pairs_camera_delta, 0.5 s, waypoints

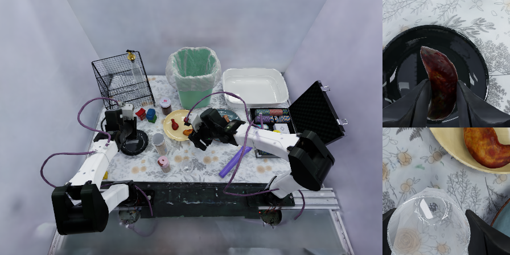R 34 58 829, -58 13 80, 43 -79 44, 58. L -282 19 850, 1 -24 97, 100 3 0, 22. Camera 848, -2 -50 -87

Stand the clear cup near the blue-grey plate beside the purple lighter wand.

R: position x=+15 y=+36 z=-27 rotation rx=+1.2 ry=-0.6 rz=+0.8 grip=-6 | L: position x=+39 y=-43 z=-34 rotation rx=-1.9 ry=+4.6 rz=+8.4 grip=-4
